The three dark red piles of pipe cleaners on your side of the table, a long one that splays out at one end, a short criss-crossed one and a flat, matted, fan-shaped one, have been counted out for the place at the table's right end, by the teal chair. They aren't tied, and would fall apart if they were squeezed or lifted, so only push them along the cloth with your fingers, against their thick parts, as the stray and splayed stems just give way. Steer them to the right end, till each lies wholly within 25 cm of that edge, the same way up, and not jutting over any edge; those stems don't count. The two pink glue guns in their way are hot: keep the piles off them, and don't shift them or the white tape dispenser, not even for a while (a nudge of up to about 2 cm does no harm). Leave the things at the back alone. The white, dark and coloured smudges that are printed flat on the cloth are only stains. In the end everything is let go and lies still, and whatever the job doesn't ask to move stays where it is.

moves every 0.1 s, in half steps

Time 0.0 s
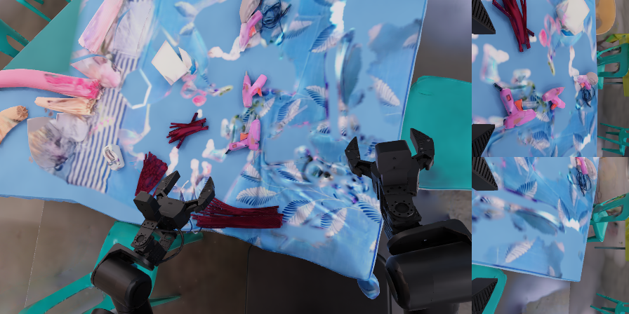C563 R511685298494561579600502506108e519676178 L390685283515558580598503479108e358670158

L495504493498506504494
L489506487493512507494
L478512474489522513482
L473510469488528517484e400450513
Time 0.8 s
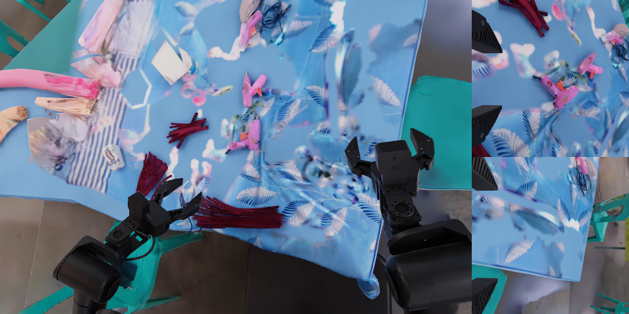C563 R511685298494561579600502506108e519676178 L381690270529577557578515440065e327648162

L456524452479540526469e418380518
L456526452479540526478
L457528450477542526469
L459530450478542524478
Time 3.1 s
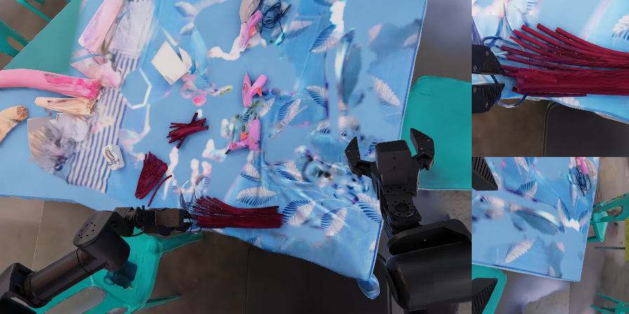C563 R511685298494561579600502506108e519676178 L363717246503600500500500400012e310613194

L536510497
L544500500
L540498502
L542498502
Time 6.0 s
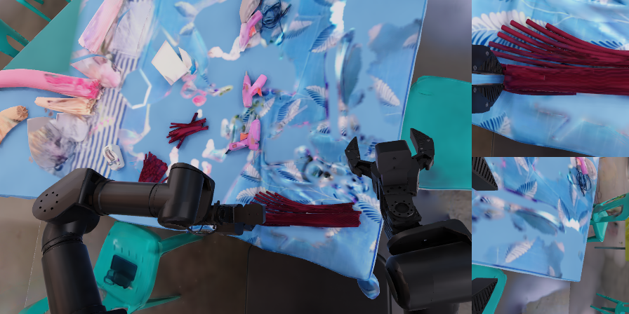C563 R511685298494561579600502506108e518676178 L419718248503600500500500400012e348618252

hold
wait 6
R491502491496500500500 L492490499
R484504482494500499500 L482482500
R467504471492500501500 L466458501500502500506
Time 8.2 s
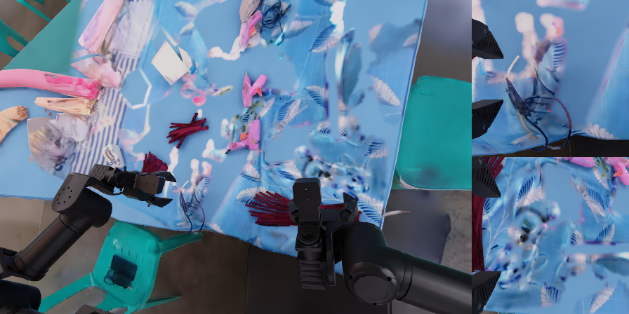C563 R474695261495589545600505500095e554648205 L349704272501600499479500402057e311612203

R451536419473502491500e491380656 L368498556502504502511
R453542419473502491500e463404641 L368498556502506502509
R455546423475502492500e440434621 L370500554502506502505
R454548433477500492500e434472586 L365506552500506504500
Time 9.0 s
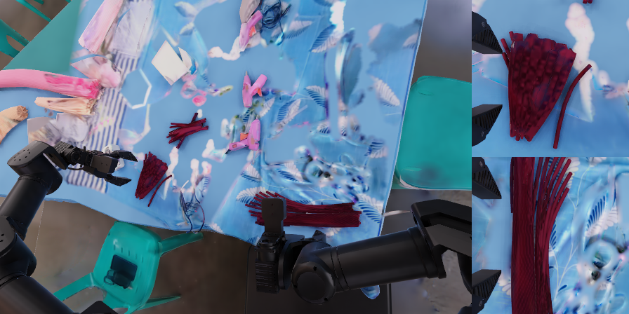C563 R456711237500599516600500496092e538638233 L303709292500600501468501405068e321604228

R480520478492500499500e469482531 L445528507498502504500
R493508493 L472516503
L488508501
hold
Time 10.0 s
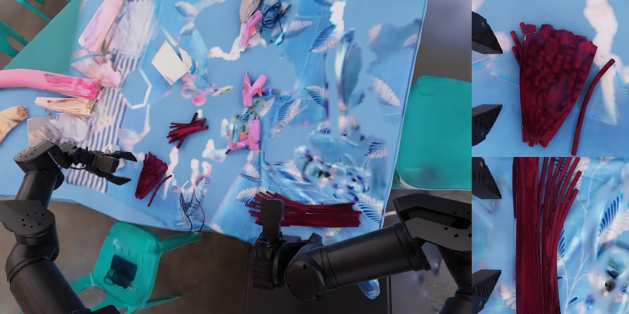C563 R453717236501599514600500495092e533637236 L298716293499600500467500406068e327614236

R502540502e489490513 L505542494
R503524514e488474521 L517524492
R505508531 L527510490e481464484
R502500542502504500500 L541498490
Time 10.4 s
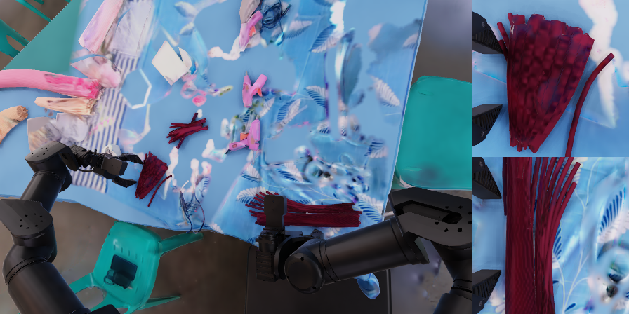C563 R454722239501599513600500495092e532634238 L301720291498600500467499405068e326612234

R500498542500506500500 L545498488500500496500
R501498552498510502500e496470518 L556498485
R500498562498512502500e494466518 L562498482
R504496581500518500500 L578496477500498496500
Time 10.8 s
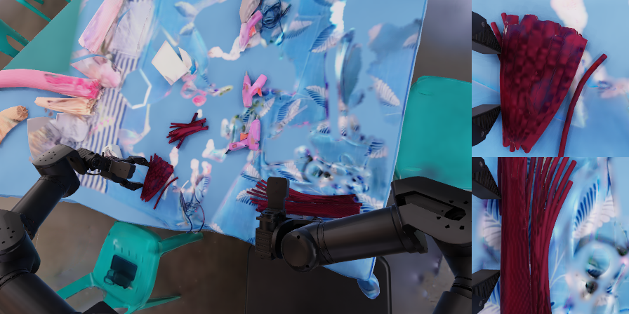C563 R454722249501599511599500487092e531630241 L311720288499600500469500405068e321606228

R504496587498526500500 L587496476
R506496591498534502500 L591498472
R504496587498538502500 L593498473498500496500
R509498577498540502500 L593498471
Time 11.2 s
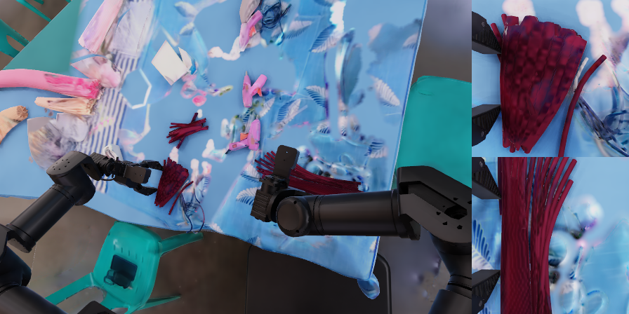C563 R456722266503600508593500464092e530629242 L328720283500600500470500405068e317603220

R510498565498540502500 L589498472498498498500
R516500560498540502500 L589498470
R519500558498540502500 L589498470500498496500
R525500557498540502500e494498503 L589498468498498496500
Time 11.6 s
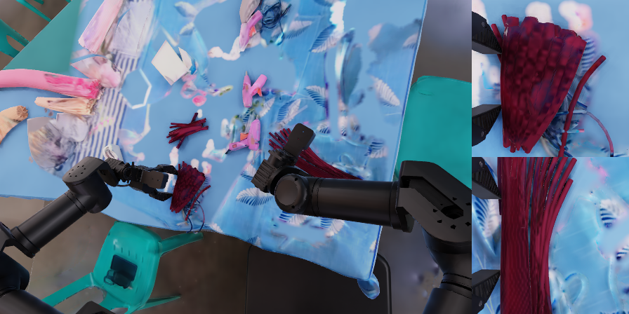C563 R459722277504600505581500442092e528630242 L343720278501600500472500404068e316603218

R527500555498540504500e494500503 L587500470498496498500
R533498555500540504500 L589498474500498498500
R535498554500542502500 L589500470498498498500
R540502546498540502500 L587500470498498498500
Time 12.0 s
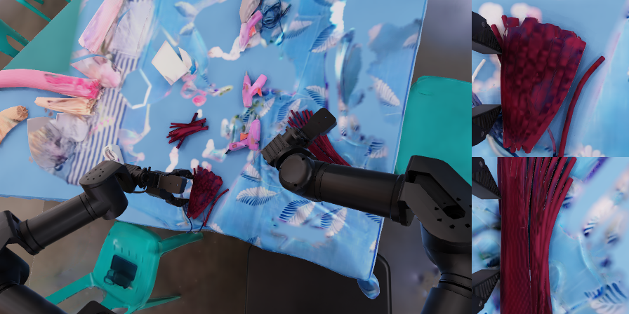C563 R466722289504600503558500419092e527631242 L362720273503600500476500403068e318601223

R542500544498540504500 L587500472498498498500
R546500541498540504500 L587500472498496496500
R551500539500542504500e505522486 L587500474498496498500
R551500533500542504500e507524485 L587502474498496498500
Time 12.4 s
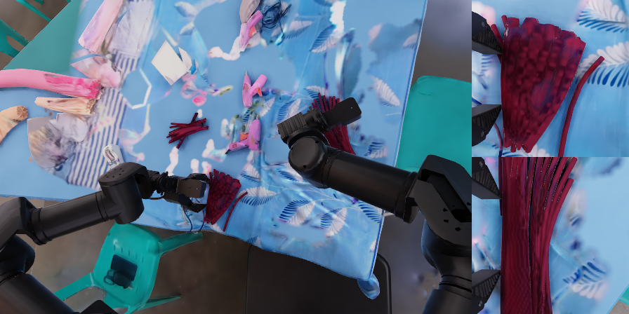C563 R476721297502600501533501406092e528633241 L379720268504600499481500402068e324600232

R554504525498542504500 L589500474498498498500
R548502521498534504500 L587500476498498498500
R541502516500526502500 L588500480500498496500
R529502509500520502500 L590500480
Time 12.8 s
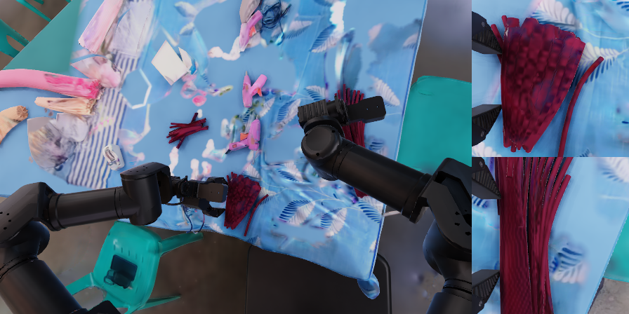C563 R484722301500600500513500401092e529635240 L394720264506600499484500401068e331602241

R522502504500514502500 L590500478498498498500
R504492502500508500500e498510496 L590500482
R488482499e492508499 L588500486498500496500
R478462498500494500500 L590500486
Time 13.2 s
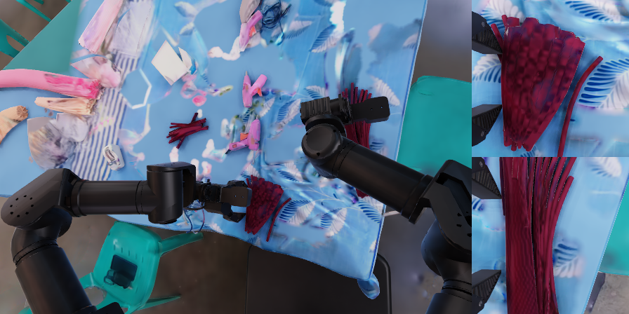C563 R485719301501600500507500400092e529635239 L414720260508600499485500401068e344606251

R484444499502486496500 L588500486500502496500
R504416504505478492505 L590500486
R516402501505474490505 L588502486498502496500
R554418501507474489507 L590502486
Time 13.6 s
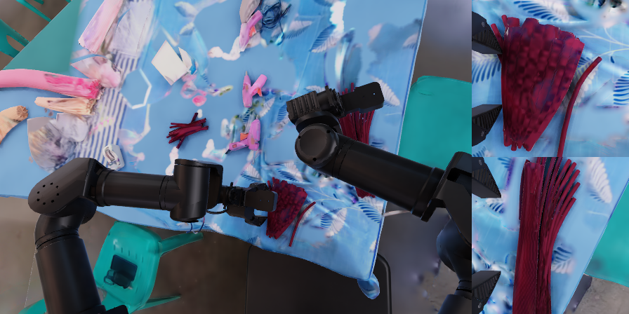C563 R486704301505600503522501403095e535627240 L431720258510599498484500401068e358610257

R585444496507472491506 L586502488498504496500
R609466490503474488507e586446462 L590500486498506496500
R611474492505476488505e578448457 L588500486498504496500
R611476492505474488507 L588500484500506496500e569528511
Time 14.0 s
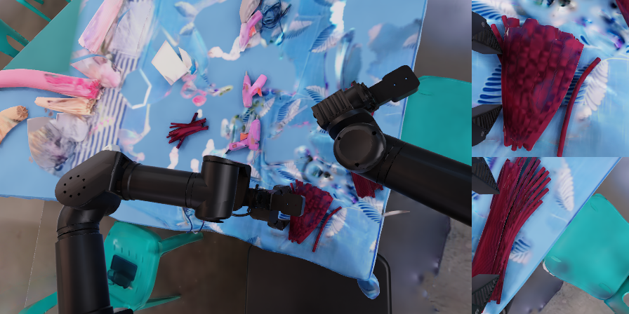C563 R506697299512599508541502409102e549618233 L449719255513599498480500402068e372613261

R613478491505474488505 L586502484500506496500e570528507
R611478492505474488500 L576502483498506496500
R609478490505476490500 L559500488
R597482491503480490500 L541500492498502498500
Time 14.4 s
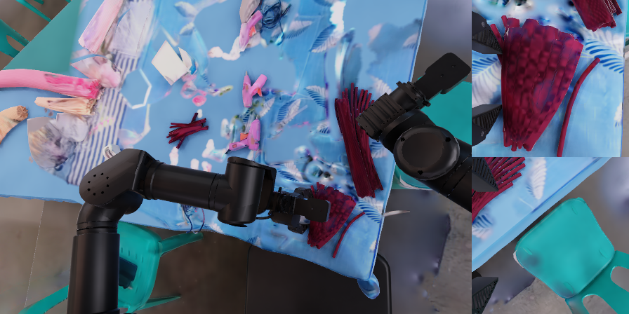C563 R527693297517598513557501418106e561612221 L462720253515599497477501403068e383617262

R585484492503482492500 L531500493
R559488495503486494500 L515502495
R547490496502492496500 L507500495
R520496498
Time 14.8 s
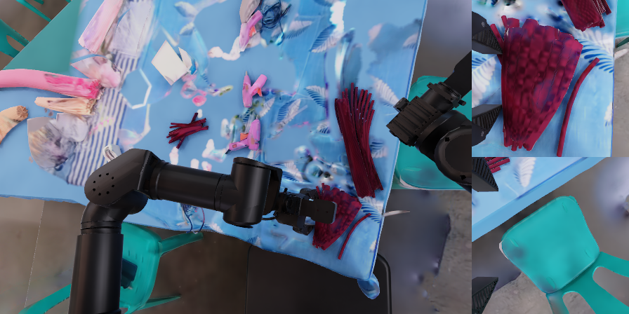C563 R538691296519597516565500424106e566610215 L465720252515599497476500403068e385618262

R512498499 Le498514498
Le498514498
L503502494
hold
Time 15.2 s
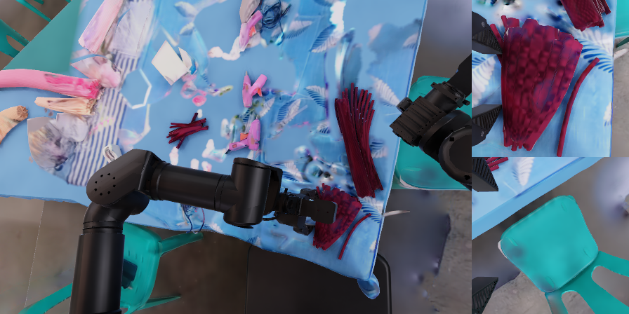C563 R538690296519597517565500424106e566610214 L465720252515599497477500403068e385619262

hold
hold
hold
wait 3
L492490503
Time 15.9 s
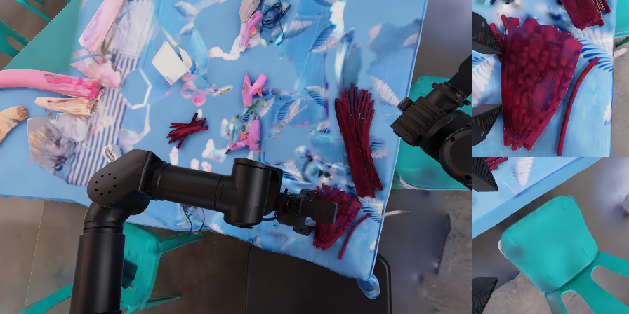C563 R538690296519597517565500424106e567610214 L465720252515599496476500403068e384618262

L481482506
L473456510502508502500
L469434509506514505500
L451418530509520507500
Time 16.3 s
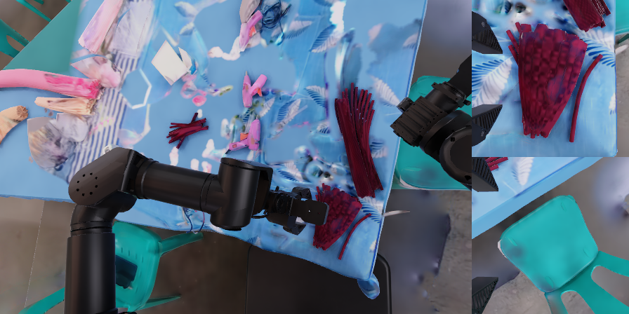C563 R538690296519597517565500424106e567610214 L459710253512599497470500405068e380610262

L430412542511522509500
L409440568513524509500
L400472577511526509500
L388494582511522511500
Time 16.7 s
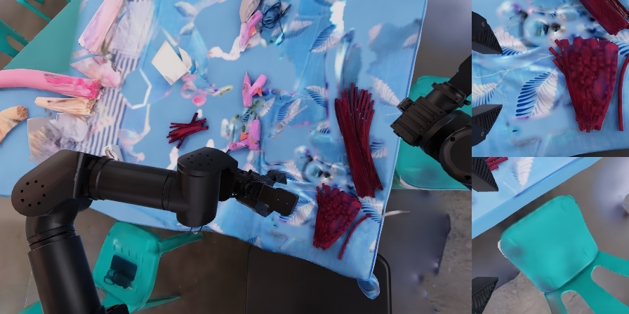C563 R538690296519597517565500424106e567610214 L442700267507600503453506412068e368594260

L390498582511522511500
L390500582509524511500
L392500582509522511500
L389500586509520511500
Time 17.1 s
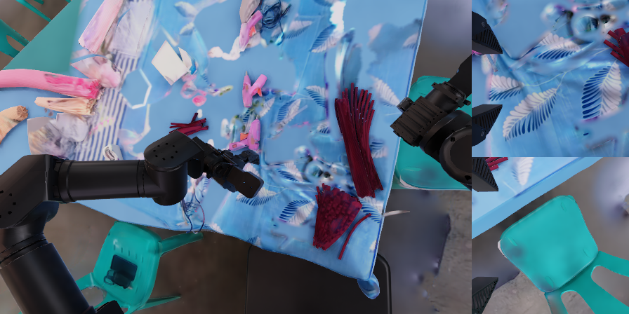C563 R538690296519597517565500424106e567610214 L421700283501600509437508423068e357586255

L392500584509522511500
L389500586509520511496
L392500584509520511500
L391500586511522511500
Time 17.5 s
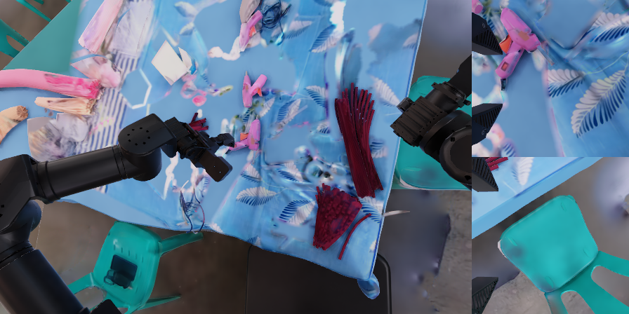C563 R538690296519597517565500424106e567610214 L401700300496599516424507436065e350585251

L394498584509522511500
L393498586509520509500
L393498588511520509500
L392500584509520509500
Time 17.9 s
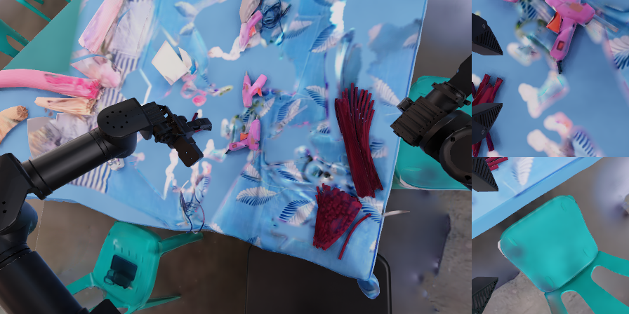C563 R538690296519597517565500424106e567610214 L380700317492597524413506451065e348586250

L394504582509522509500
L394514582509522511500
L396526579509522511500
L409538566507518509500
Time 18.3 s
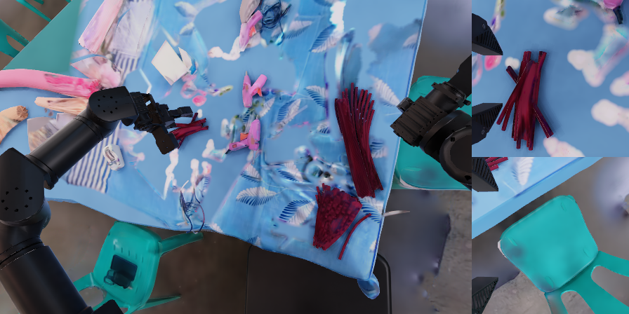C563 R538690296519597517565500424106e567610214 L360703334491594533406503467065e350592253

L421542553507514509500
L446536537505512507500
L462526523502508504500
L481512510
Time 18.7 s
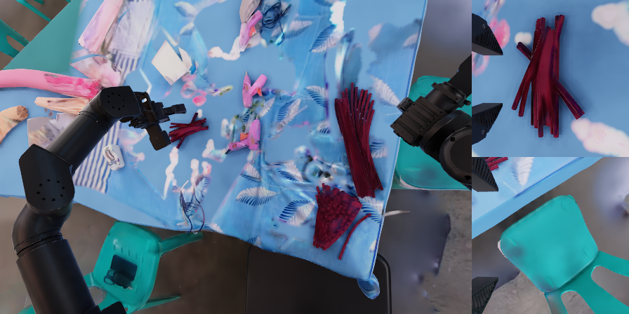C563 R538690296519597517565500424106e567610214 L350709341490593536403500474065e355600256

L492504503
hold
hold
hold
L502518498
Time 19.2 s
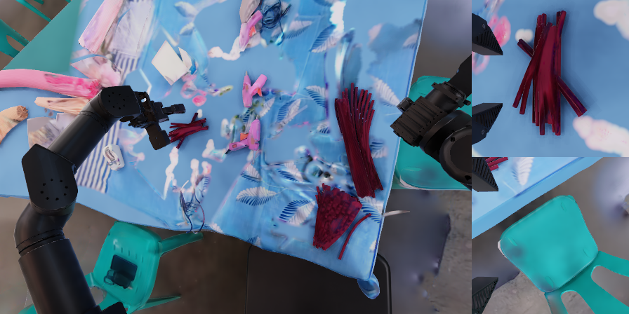C563 R538690296519597517565500424106e567610214 L350709341490593536403500474065e355602257

L504536500
L502542496
L501538494
L503522484
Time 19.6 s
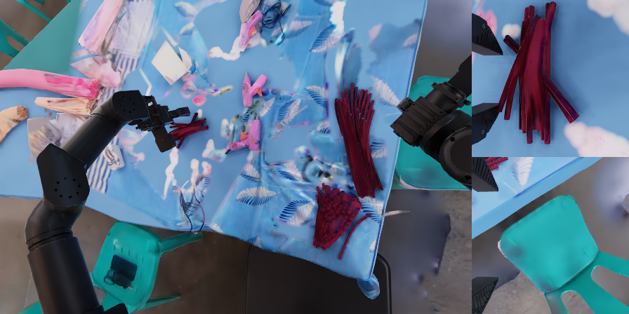C563 R538690296519597517565500424106e567610214 L350717340490593536403500474065e356605257

L509510473
L510502463498504500500
L514498459496508498500
L515498451492510497500
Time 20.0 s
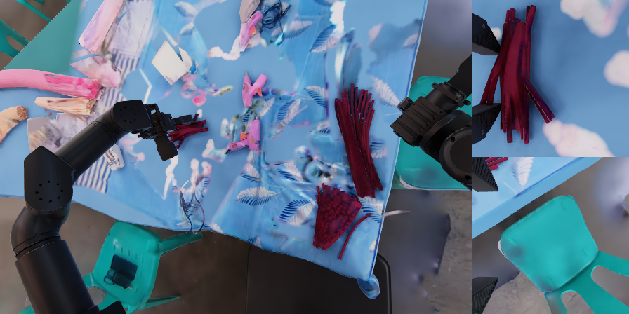C563 R538690296519597517565500424106e567610214 L353718333492594535402500478065e351600255

L515498445492508497500
L517500431490506497500
L516500419488504497500
L516500413488496497500
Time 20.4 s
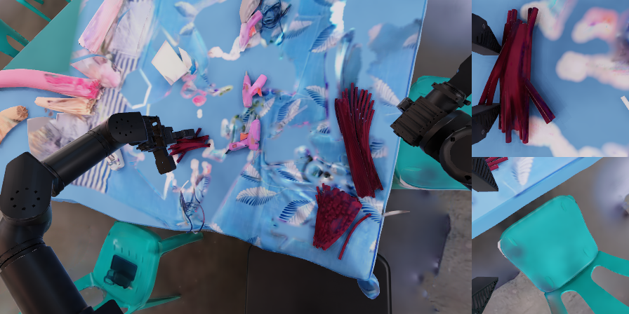C563 R538690296519597517565500424106e567610214 L355718319494596528402500481065e345595251

L514498413488490497500
L516500411488482497500
L516500413490474497500
L520500416490468495500
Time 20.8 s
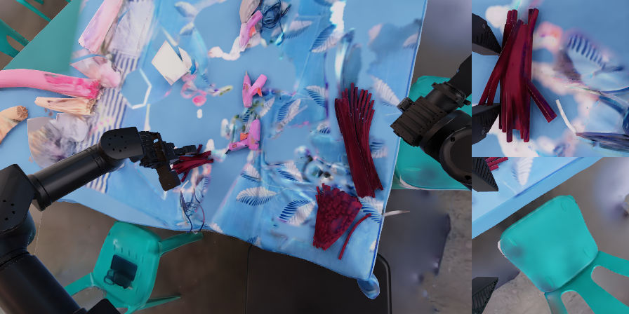C563 R538690296519597517565500424106e567610214 L358718301492598519406499466065e337592244

L520500419490464495500
L523500426492462495500
L527500428492462495500
L533498431493462493500
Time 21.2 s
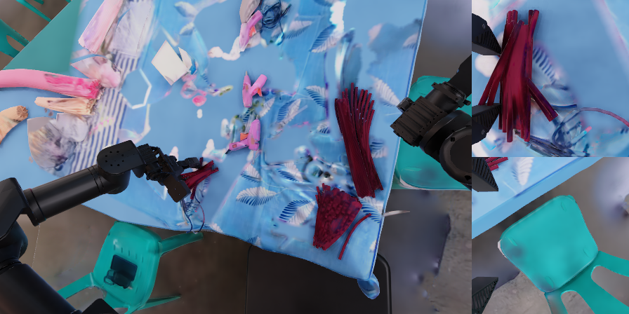C563 R538690296519597517565500424106e567610214 L362718287491599511419499441065e331592238

L536498435495462493500e471514471
L542500440495462493500
L548500440495462493500
L552500443495462493500
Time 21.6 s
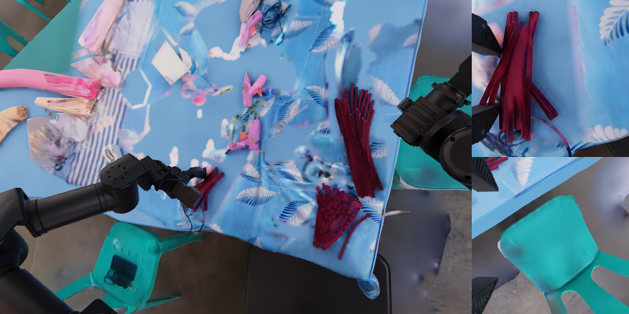C563 R538690296519597517565500424106e567610214 L370718275492600506440500420065e327595235

L556500443495462491500
L565500448497464492500
L571500448497464492500
L581500451497466492500
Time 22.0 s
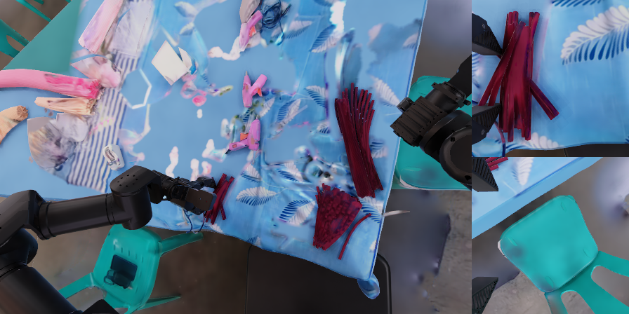C563 R538690296519597517565500424106e567610214 L380719266496600502462500408065e327599236

L584500458497468492500
L588500466497474490500
L589498472499478490500
L588498478499484492500
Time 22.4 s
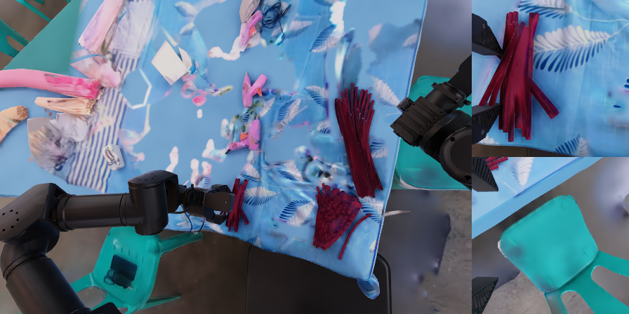C563 R538690296519597517565500424106e567610214 L399719258502600499484500401065e333607243

L590496480499488492500
L587498488499490492500
L587500490499494490500
L585500492501498492500
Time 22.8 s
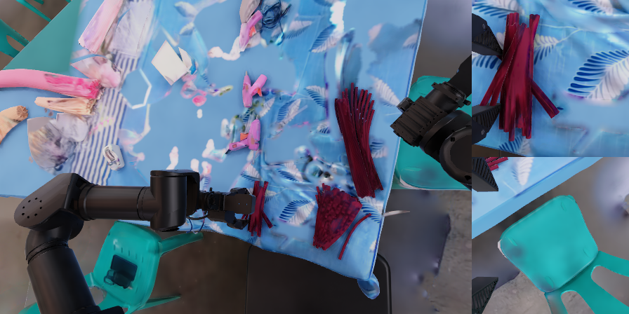C563 R538690296519597517565500424106e567610214 L416719255508600499490500401065e343614250

L583500492499500492500
L587498494499506492500
L585500496499508494500
L585500492499510494500
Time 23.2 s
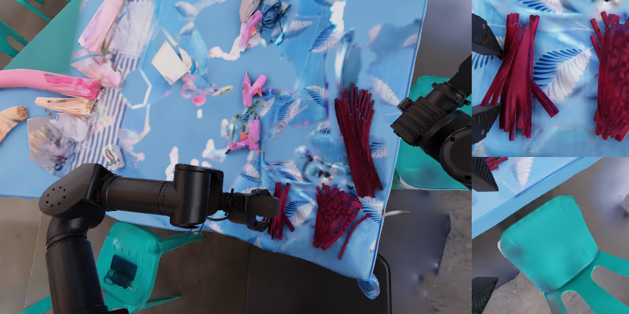C563 R538690296519597517565500424106e567610214 L434719253513599498485500401065e355618255

L583500492499512494500
L569500490501510494500
L557498493501510494500
L537500495498506498500e533492511
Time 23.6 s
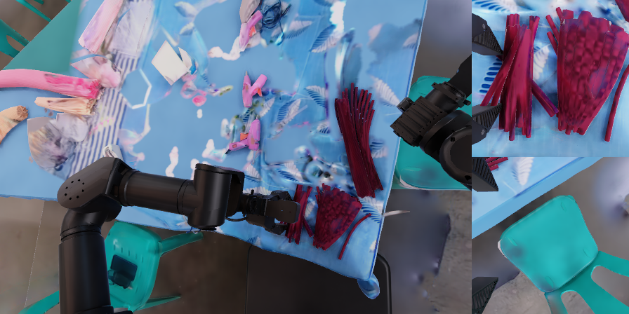C563 R538690296519597517565500424106e567610214 L447719251516599496478500402065e365619259

L526500496498504498500e527490509
L512500501
hold
hold
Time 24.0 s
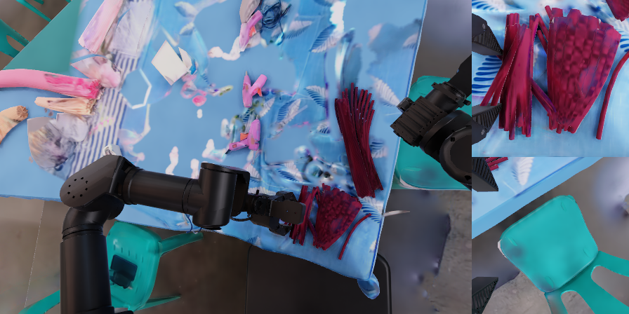C563 R538690296519597517565500424106e567610214 L449719251517598495477499403065e367618260

hold
L489490505
L481482506
L479458506502500500512
L482440504500502500512
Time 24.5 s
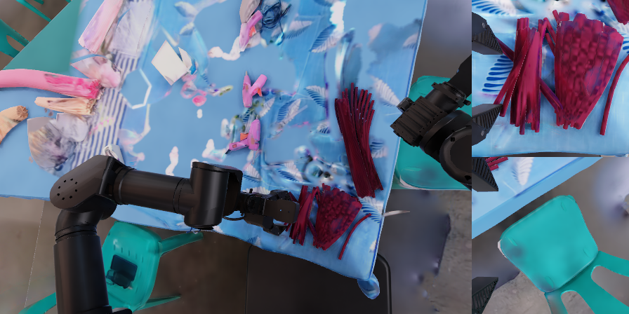C563 R538690296519597517565500424106e567610214 L446713252517598495477499403069e363614259

L468416503500502500534
L446404499502500500529
L439420490502500498527
L437442484502500498515
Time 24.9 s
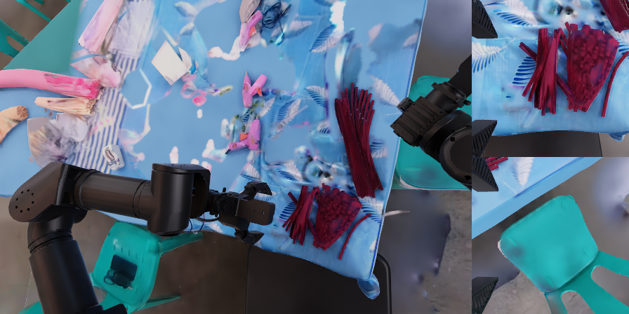C563 R538690296519597517565500424106e567610214 L436697251517598496477500403103e352604255

L447466483500500500507e450462473
L463476488e466468479
L480488494
L492496495
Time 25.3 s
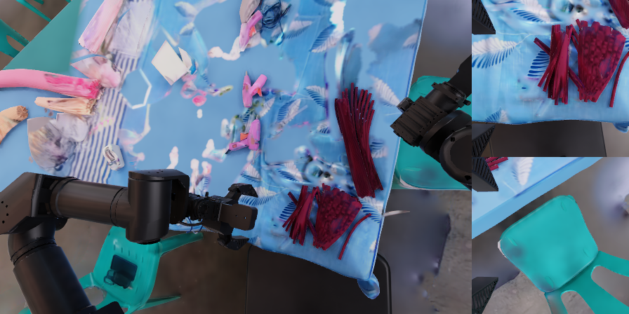C563 R538690296519597517565500424106e567610214 L429693249517598496477500403108e346599251

hold
hold
hold
hold
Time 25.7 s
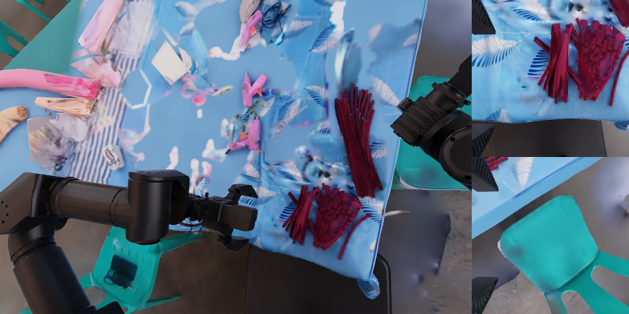C563 R538690296519597517565500424106e567610214 L429693248517598495477500403108e345599251

hold
hold
hold
hold
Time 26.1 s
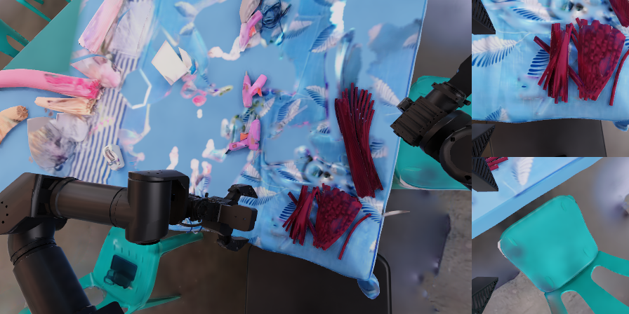C563 R538690296519597517565500424106e567610214 L429693248517598495477500403108e345599251

hold
hold
hold
hold
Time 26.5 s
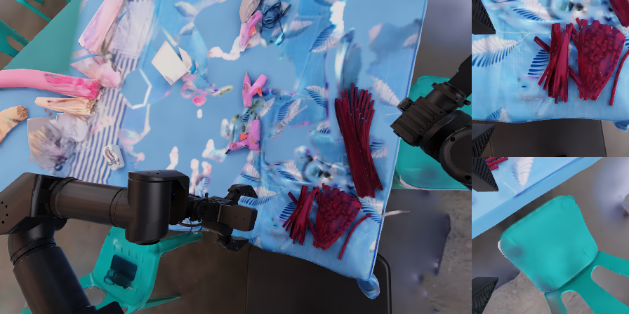C563 R538690296519597517565500424106e567610214 L429693248517598495477500403108e345599251

done
